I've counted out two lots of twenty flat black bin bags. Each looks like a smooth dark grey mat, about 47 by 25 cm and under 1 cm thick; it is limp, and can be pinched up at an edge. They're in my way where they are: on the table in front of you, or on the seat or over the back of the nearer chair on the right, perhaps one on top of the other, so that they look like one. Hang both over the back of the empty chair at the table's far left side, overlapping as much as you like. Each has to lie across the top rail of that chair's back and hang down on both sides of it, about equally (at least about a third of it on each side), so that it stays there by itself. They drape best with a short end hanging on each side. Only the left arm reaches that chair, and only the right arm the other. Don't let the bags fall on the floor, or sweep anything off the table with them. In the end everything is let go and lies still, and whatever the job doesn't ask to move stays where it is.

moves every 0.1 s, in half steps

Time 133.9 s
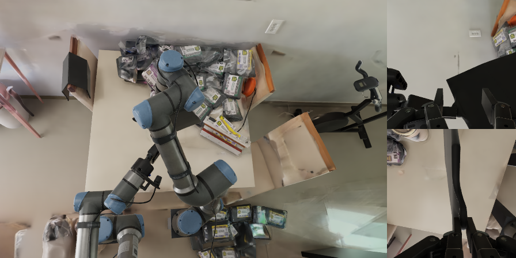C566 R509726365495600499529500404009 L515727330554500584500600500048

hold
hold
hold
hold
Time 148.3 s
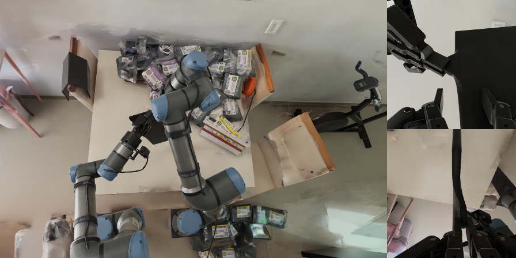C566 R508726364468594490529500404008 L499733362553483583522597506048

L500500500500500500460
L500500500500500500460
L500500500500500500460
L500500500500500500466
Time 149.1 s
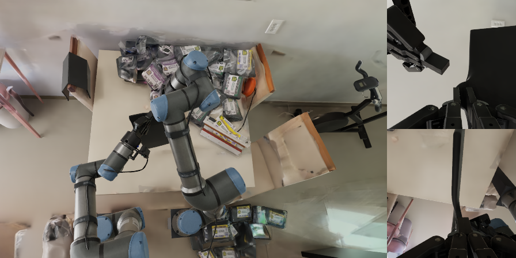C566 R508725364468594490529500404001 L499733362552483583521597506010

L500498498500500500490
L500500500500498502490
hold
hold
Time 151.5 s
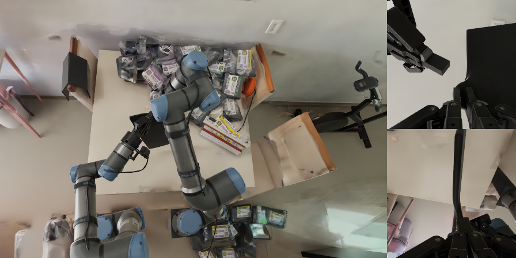C566 R508725364468594490529500404001 L499733361552483584521598507010

hold
hold
hold
hold
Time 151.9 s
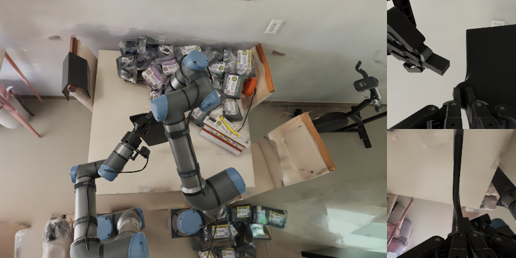C566 R508725364468594490529500404001 L499733361552483584521598507009

hold
hold
hold
hold
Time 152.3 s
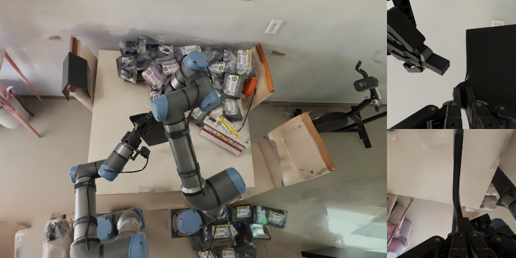C566 R508725364468594490529500404001 L499733361552483584521598507009

hold
hold
hold
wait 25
R512498497500500500514
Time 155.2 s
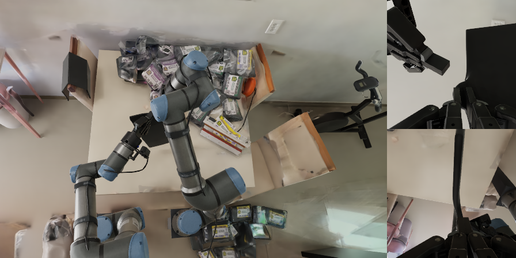C566 R508725364468594490529500404001 L499733361552483584521598507009

R522496493500500500512
R532494489500500498511
R531492487
R534492488
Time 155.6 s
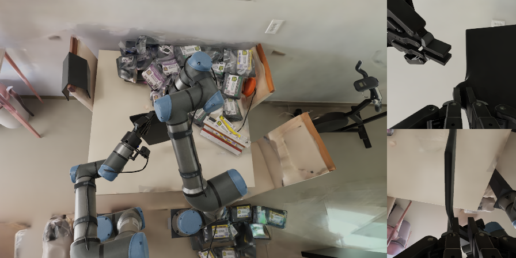C566 R513725363469594490529499404012 L499733361552483584521598507009

R532492489502500498500
R526494489
R526494489502500498512
R528492489500500498512
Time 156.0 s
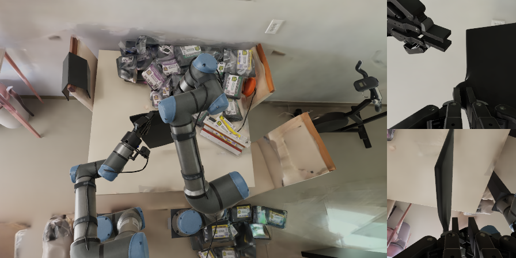C566 R518724361470595490529499404019 L499733361552483584521598507009

R532492489502500498511
R532492489
R532494489
R532492489500500498500
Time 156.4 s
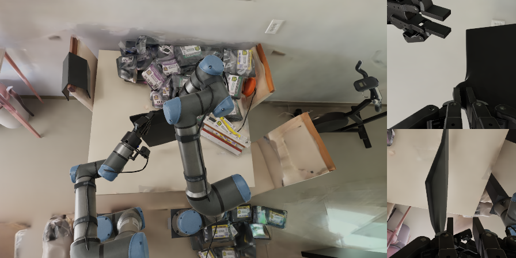C566 R524723359471595491529500404024 L499733361552483584521598507009

R526494489
R526492491502500498512
R528494491502500498512
R532492489502500498511
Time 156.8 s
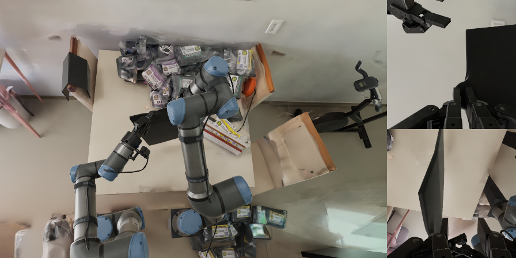C566 R529722358473596491529499404036 L499733361552483584521598507009

R531492487
R529492487502500498500
R530492489
R526492491
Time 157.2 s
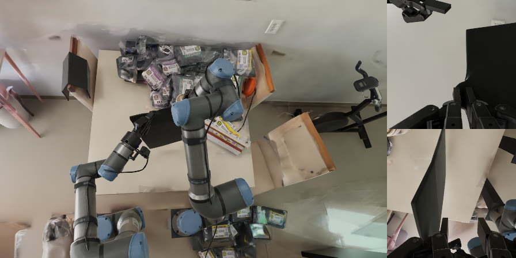C566 R534721356474596491529499404036 L499733361552483584521598507009

R516494493
R514496493500500498512
R516496493500500498512
R520494493502500498511
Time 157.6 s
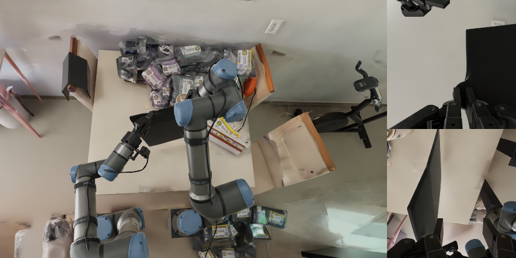C566 R537721355475596491529499404048 L499733361552483584521598507009

R516496493
R514496493
R514496493
R514496493
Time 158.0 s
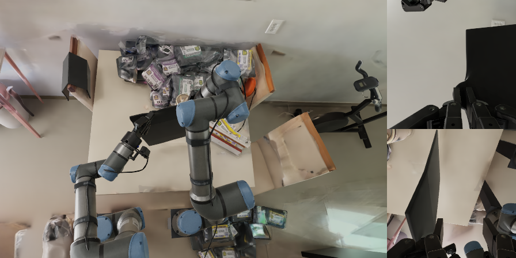C566 R539721354475596492529499404048 L499733361552483584521598507009

R512494493
R510494496
R510496496
R510498496500500498500
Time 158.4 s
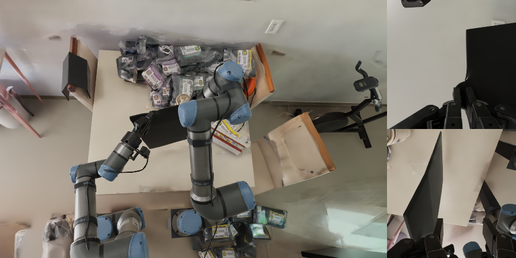C566 R541720353475597492529499404048 L499733361552483584521598507009

R508498496
R506496496
R504498500
R506498500
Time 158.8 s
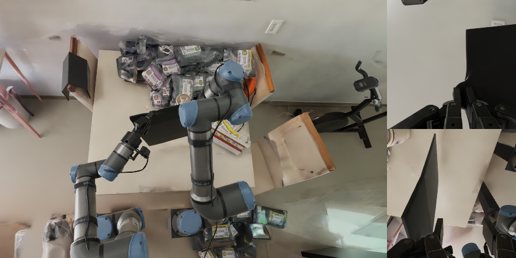C566 R542720353476597492529499404048 L499733361552483584521598507009

R506498498
R506498498
R506498498
R506498498
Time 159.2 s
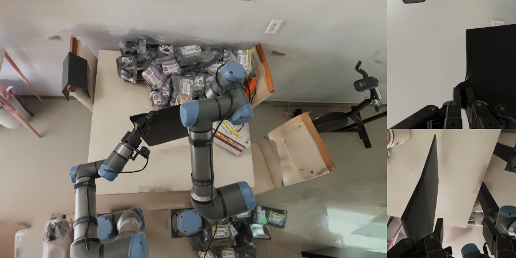C566 R543720353476597492529499404048 L499733361552483584521598507009

R506498498
R506498496
R508496496
R506496496
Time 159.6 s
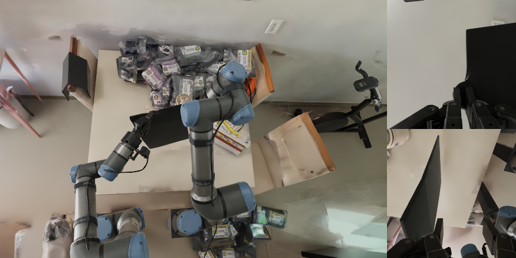C566 R544720352476597492529499404048 L499733361552483584521598507009

R504496498
hold
hold
hold
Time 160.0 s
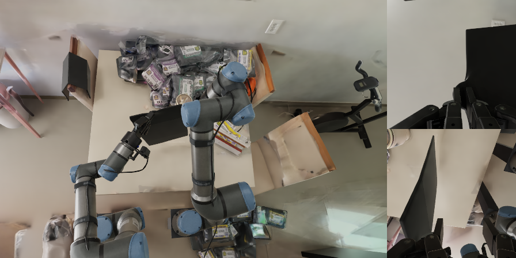C566 R544719352476597492529499404048 L499733361552483584521598507009

hold
hold
hold
hold
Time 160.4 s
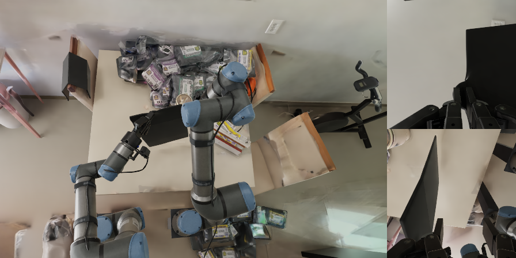C566 R544719352476597492529499404048 L499733361552483584521598507009

hold
hold
hold
hold
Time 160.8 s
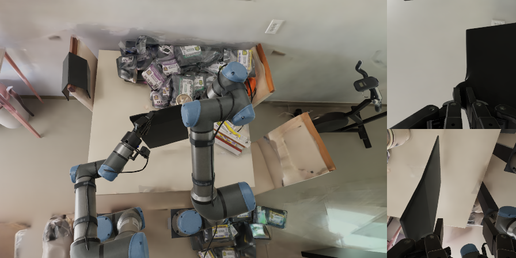C566 R544719352476597492529499404048 L499733361552483584521598507009

hold
hold
hold
hold
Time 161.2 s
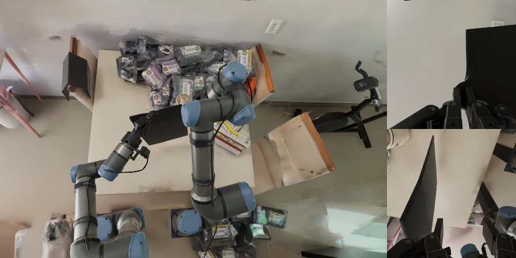C566 R544719352476597492529499404048 L499733361552483584521598507009

hold
hold
hold
hold
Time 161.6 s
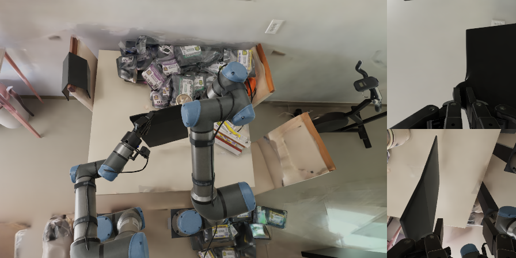C566 R544719352476597492529499404048 L499733361552483584521598507009

hold
hold
hold
hold
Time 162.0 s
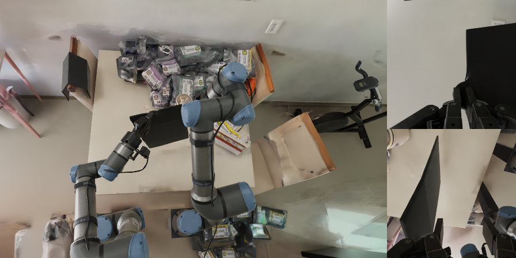C566 R544719352476597492529499404048 L499733361552483584521598507009

hold
hold
hold
hold
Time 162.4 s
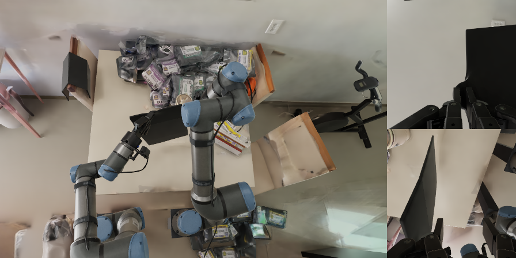C566 R544719352476597492529499404048 L499733361552483584521598507009

hold
hold
hold
L494498504
L481498515496496500491
